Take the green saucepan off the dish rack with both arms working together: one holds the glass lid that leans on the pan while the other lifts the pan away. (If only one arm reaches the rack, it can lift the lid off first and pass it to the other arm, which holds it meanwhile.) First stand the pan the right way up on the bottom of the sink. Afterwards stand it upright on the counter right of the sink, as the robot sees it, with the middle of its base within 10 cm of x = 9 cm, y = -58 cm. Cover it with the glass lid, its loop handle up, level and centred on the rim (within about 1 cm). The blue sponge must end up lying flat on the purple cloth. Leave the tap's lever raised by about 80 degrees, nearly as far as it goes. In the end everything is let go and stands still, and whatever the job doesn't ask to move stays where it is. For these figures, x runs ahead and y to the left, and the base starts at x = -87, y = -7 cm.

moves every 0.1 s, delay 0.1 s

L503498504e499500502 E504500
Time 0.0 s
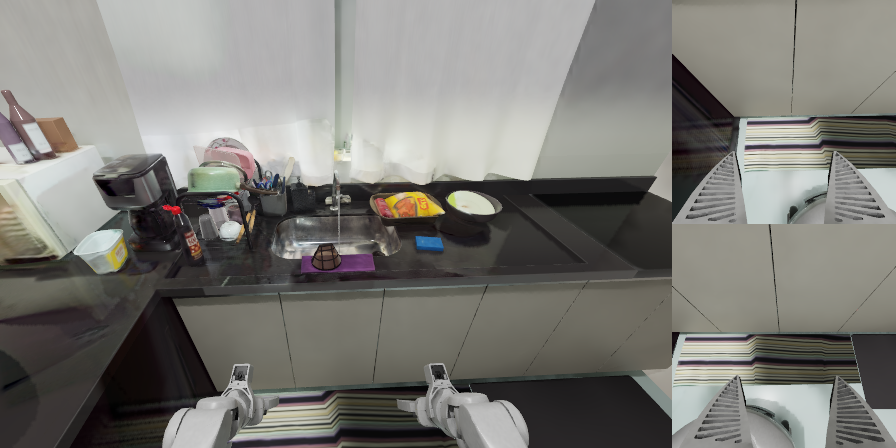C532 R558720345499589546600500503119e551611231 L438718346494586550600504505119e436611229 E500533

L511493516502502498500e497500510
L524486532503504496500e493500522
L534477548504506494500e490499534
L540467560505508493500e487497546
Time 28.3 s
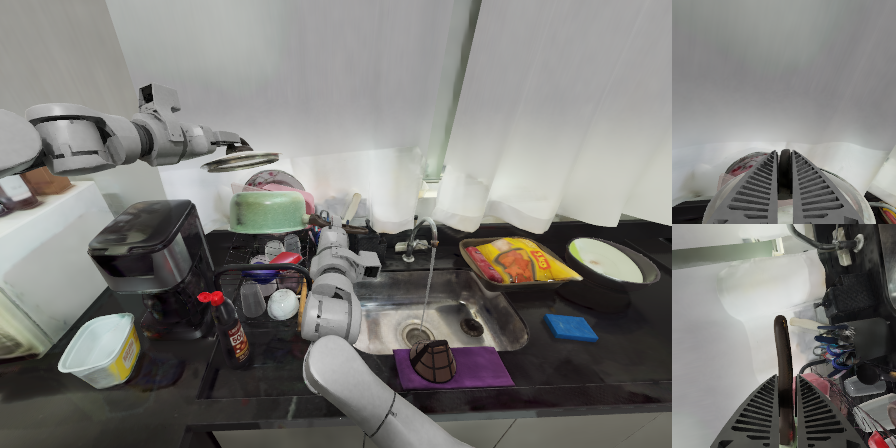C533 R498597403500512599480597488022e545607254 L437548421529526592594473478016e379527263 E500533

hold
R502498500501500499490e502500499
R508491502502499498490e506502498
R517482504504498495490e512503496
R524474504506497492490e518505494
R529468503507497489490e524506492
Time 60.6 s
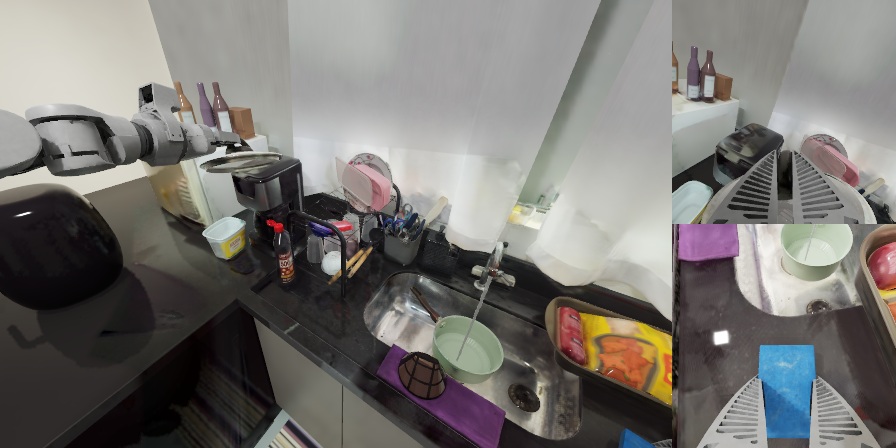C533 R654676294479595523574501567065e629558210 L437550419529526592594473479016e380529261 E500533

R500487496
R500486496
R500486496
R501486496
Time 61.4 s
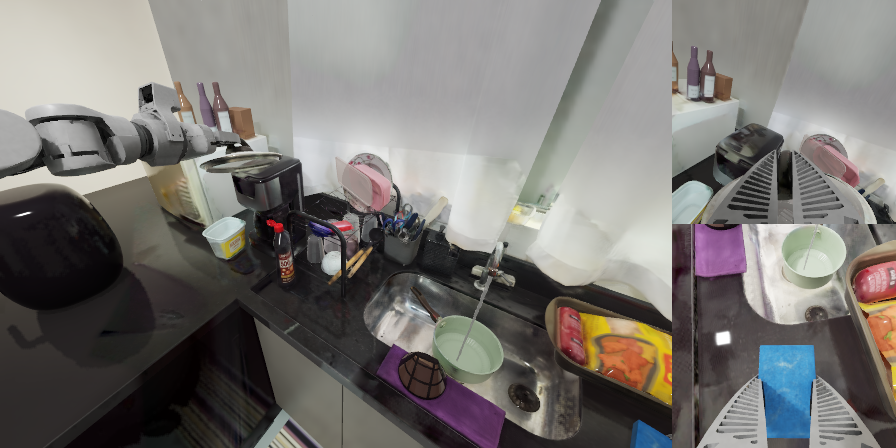C533 R654665293479595523574501567065e629554206 L437550419529526592594473479016e380529261 E500533

R501500497
R501500498
R501500498
R501500498
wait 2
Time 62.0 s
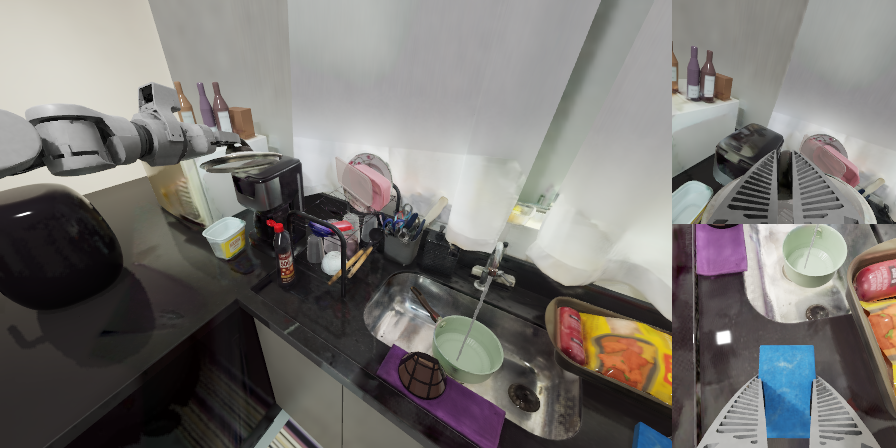C533 R654666293479595522574501567065e629555207 L437550419529526592594473479016e380529261 E500533

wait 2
R494502507501501501500e500503501
R475507526503501503500e500509506
R449511552506502505500e500516514
R426510573508502506500e501522521
R408507578507502507500e501525528
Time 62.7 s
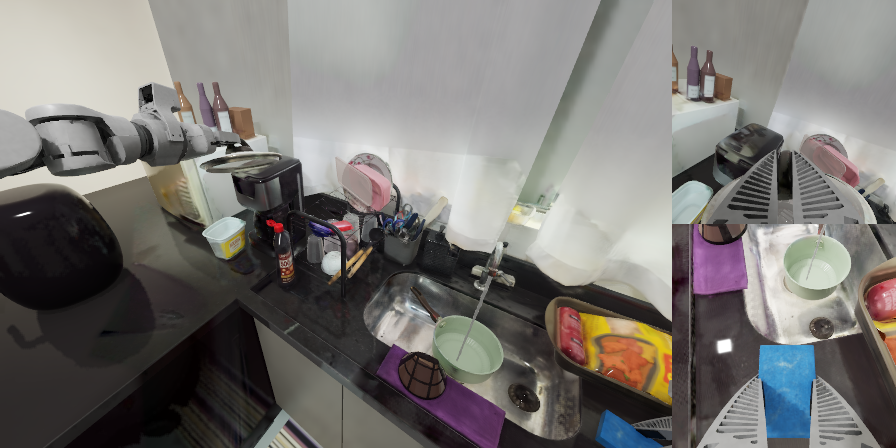C533 R636671306474593527576503565065e629559211 L437550419529526592594473479016e380529261 E500533

R398501573505500506500e501524534
R397496560503498503500e502521538
R405491541501495499500e502516540
R418489521499493496500e503511539
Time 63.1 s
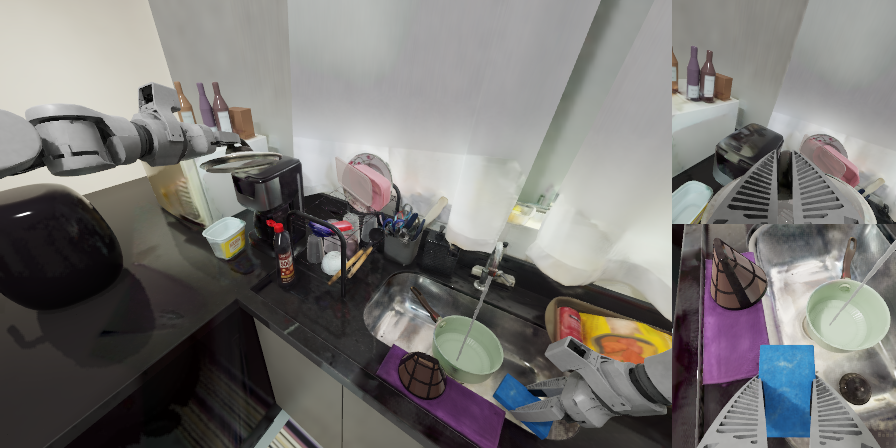C533 R595675324469591527575506566065e629567223 L437550419529526592594473479016e380529261 E500533

R437488506498492494500e503506536
R457488497498492492500e503502530
R474490494499493492500e502499524
R488491497500495494500e502498515
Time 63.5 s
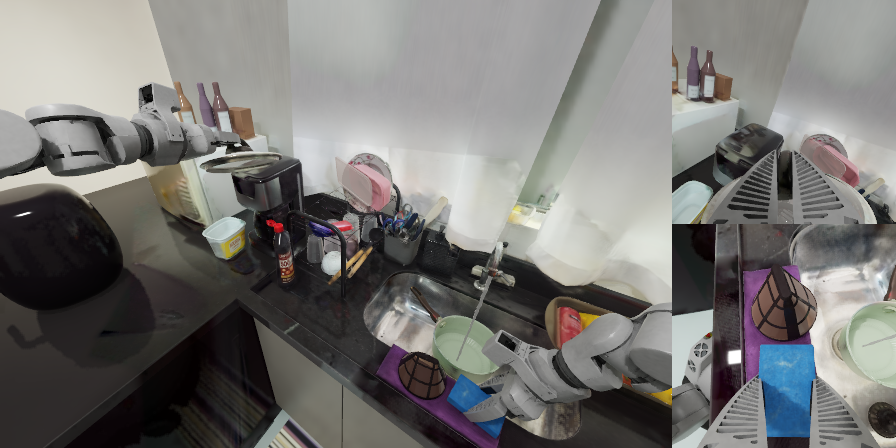C533 R575673320475595520568503573065e629570234 L437550419529526592594473479016e380529261 E500533

R496494501500497497500e501499507
R499497503
R500498503
R501499502
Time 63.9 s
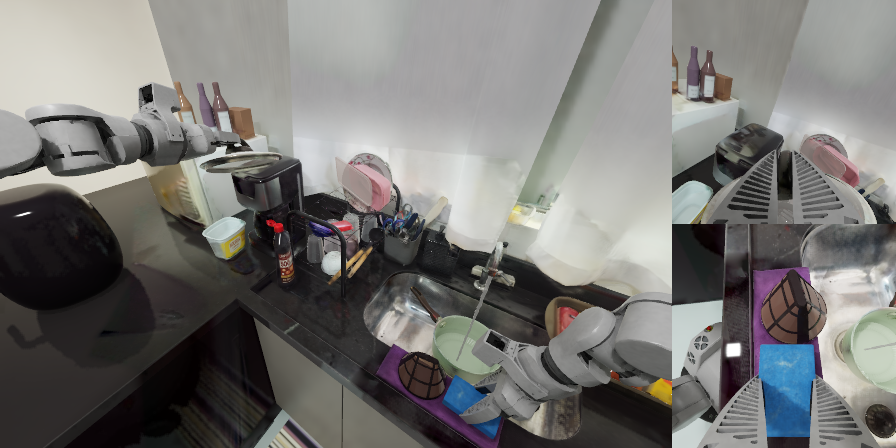C533 R574671320477595519567501575065e629570237 L437550419529526592594473479016e380529261 E500533

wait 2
R501505502
R502511502501501501500
R502512505e495510494
R501513501
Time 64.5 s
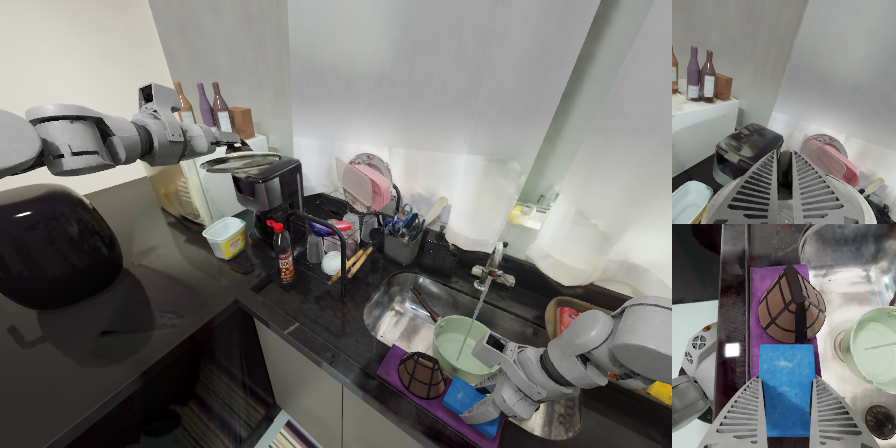C533 R575675321477595520567501574065e629570236 L437550419529526592594473479016e380529261 E500533

R498512501
R499508504
R499504504
R499501503e496508497
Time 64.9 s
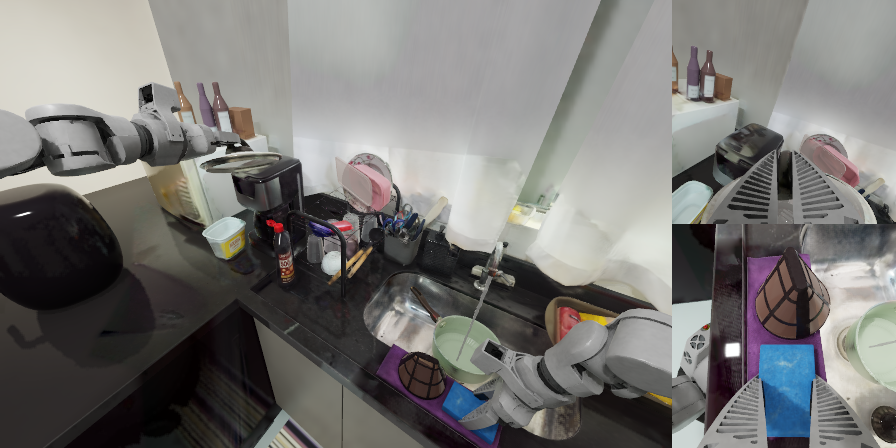C533 R575679320476595519567502574065e627573235 L437550419529526592594473479016e380529261 E500533

R499500503e496507497
R498499501500500500524
R499499501500500500524
R499499500500500500514
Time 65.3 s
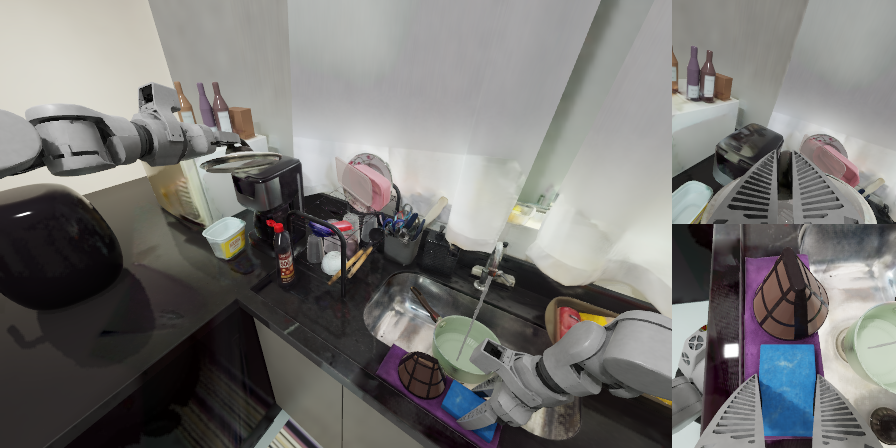C533 R575679321477595520567501574086e627575235 L437550419529526592594473479016e380529261 E500533

hold
hold
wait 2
R500493500
R500487500
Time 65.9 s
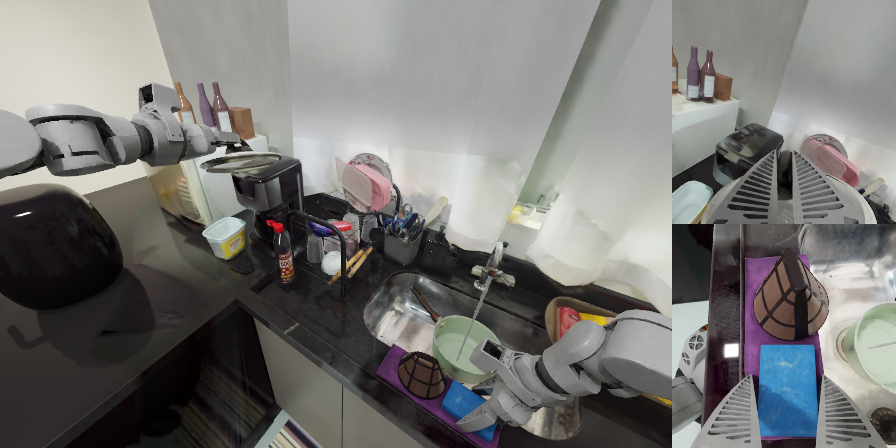C533 R575678322477595520567500574087e627574235 L437550419529526592594473479016e380529261 E500533

R499486497
R499487494
R499487495
R499493494
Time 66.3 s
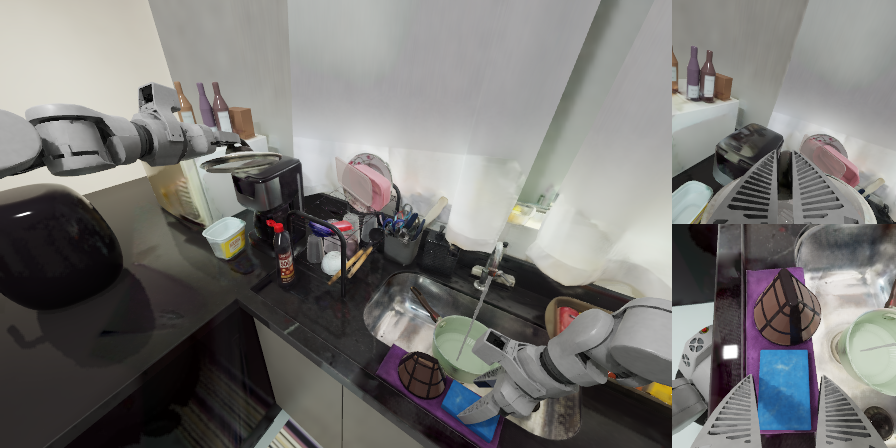C533 R575672322477595521567500574087e628573235 L437550419529526592594473479016e380529261 E500533

R502494493499500500473
R504490492499500500473
R504490489499500501488
R504490488e501496489
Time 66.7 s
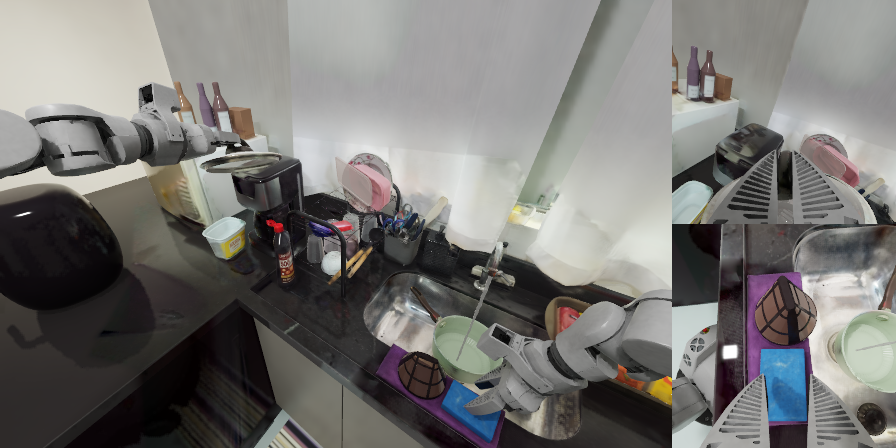C533 R577667322477595521567500574058e628571234 L437550419529526592594473479016e380529261 E500533

R504492488
R505492489499500500460
R507493488499500500460
R508493487499500500460
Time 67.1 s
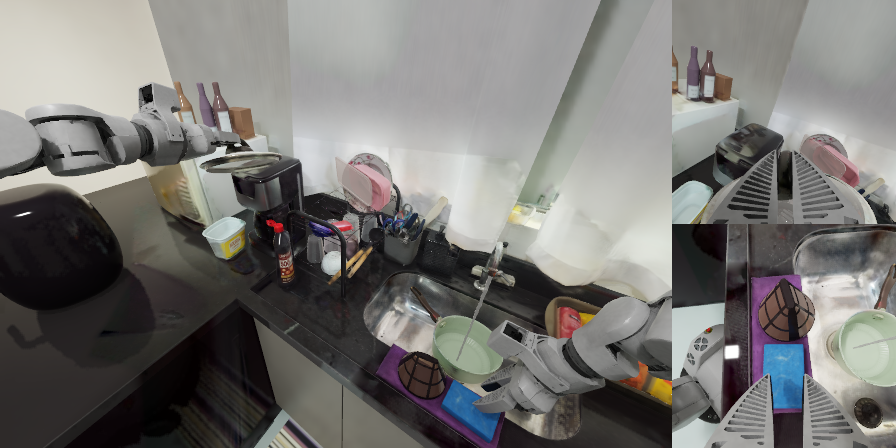C533 R579662320476595521567500574015e629569230 L437550419529526592594473479016e380529261 E500533

R508494486499500500485
R507494487
R503498490
R500501494
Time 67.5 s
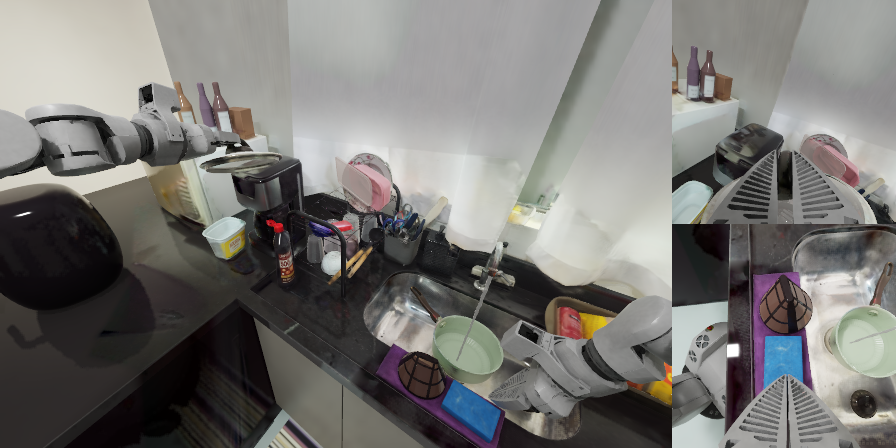C533 R582660316477595521567501574000e629568226 L437550419529526592594473479016e380529261 E500533

R500500498
hold
hold
hold
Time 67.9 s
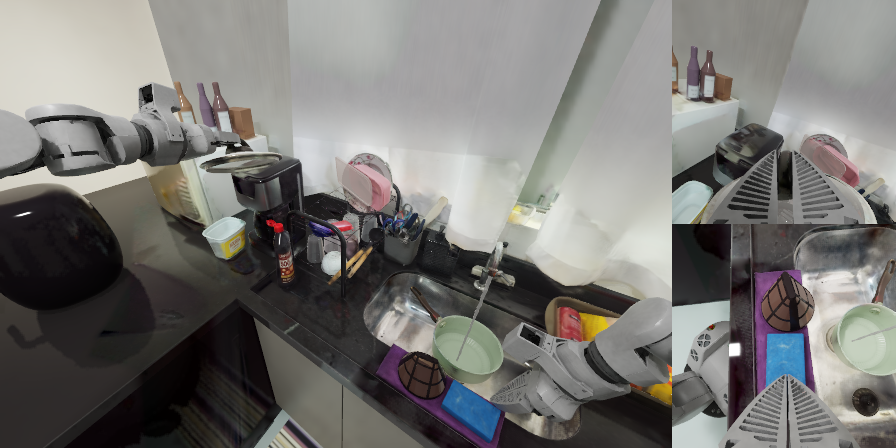C533 R582660316477595520567501574000e629568225 L437550419529526592594473479016e380529261 E500533

hold
R503500509502501500500e499502500
R514500532507507502500e496509499
R531499563514515504500e491519498
R547496587520522506500e485529499
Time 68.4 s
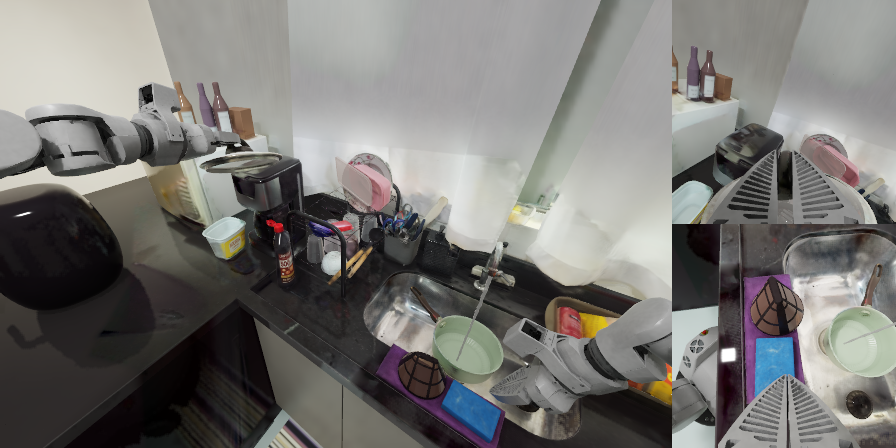C533 R588661327477592531574496567000e626572225 L437550419529526592594473479016e380529261 E500533

R561493601525527507500e479537503
R574491605527531508500e474543509
R580493598527533509500e469545517
R580495586525534509500e466544524
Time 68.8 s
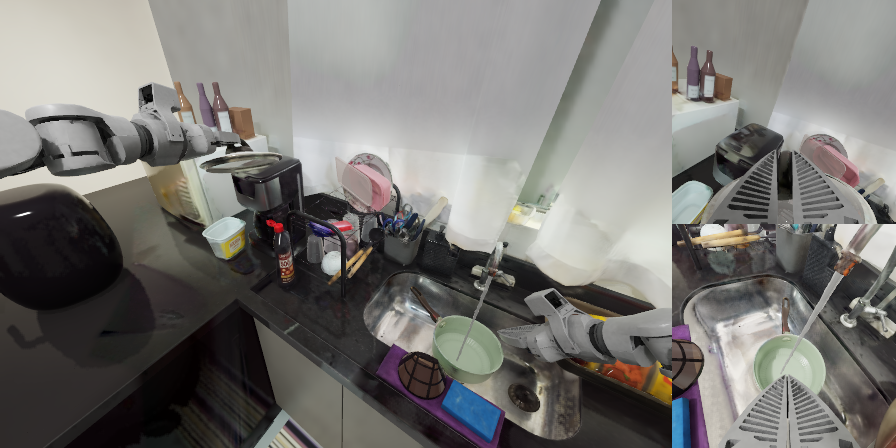C533 R615660366488574567595488530000e617586228 L437550419529526592594473479016e380529261 E500533

R572500571522533509500e464540530
R559505557519530509500e465533533
R543508543515525508500e468526531
R529507530511518506500e475518526
